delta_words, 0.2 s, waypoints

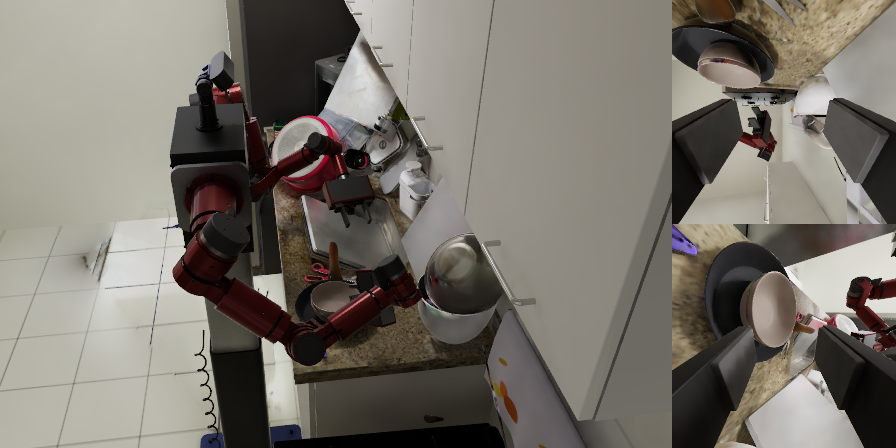R 59 1148 1330, -42 57 70, -21 -82 54, 45. L 69 1125 1665, 27 48 -83, 95 1 32, 61. Camera 1459, 0 56 83, 100 0 0

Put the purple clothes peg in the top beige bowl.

R left 10 down 10 tipnear 3 ccw 4 tipright 4 open 1 L up 1 away 1 tipaway 0 close 1
